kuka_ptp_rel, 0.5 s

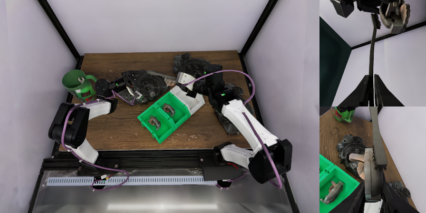R joints 18 65 51 -15 -27 -48, 315 -119 267, 60 67 -43, 78 -37 51, 22. L joints -21 98 45 77 51 93, 348 38 306, 28 -93 24, 44 -10 -89, 6. Camera -141 -13 916, 46 -1 -89, -6 -100 -2

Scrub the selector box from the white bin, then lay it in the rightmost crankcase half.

R: PTP_REL {A1 0.00, A2 0.00, A3 0.00, A4 -0.04, A5 0.05, A6 -0.03}
R: GRIP(0.0)
L: PTP_REL {A1 3.24, A2 -1.40, A3 -2.16, A4 0.81, A5 0.99, A6 -0.42}
L: GRIP(0.0)
